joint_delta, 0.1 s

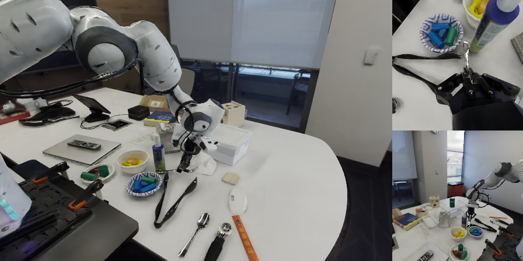R joints -40 64 21 -87 -5 125 36, 554 -164 47, -23 41 -88, 87 49 0, 13. Camera -72 -651 614, 76 48 -43, 53 -85 -2

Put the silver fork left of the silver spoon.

R496485501485500498500487
